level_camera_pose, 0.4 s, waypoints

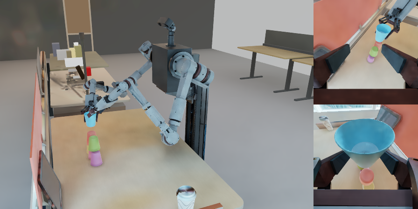R -416 693 1600, 8 57 -81, -99 -1 -11, 65. L -349 578 1429, -60 65 47, 62 0 78, 71. Base. Head 0 50. Camera 956, 0 34 94, 100 0 0
R396673650508557419401499489065 L413645607440565547562500578071 B500500500 E500500

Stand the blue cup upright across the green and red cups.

R396679649508557419401499489025 L413645607440565547562500578072 E500499
